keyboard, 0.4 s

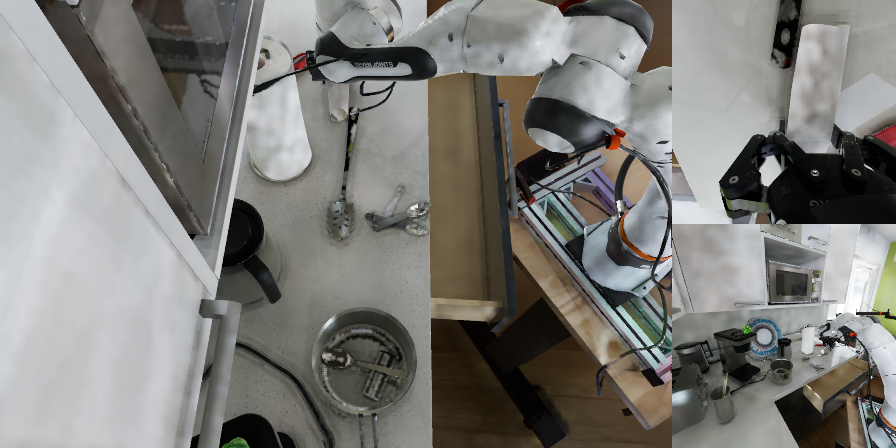R -7 931 840, 0 99 17, -100 0 -5, 61. Camera 948, -1 90 44, 100 1 0

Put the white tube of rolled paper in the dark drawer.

-
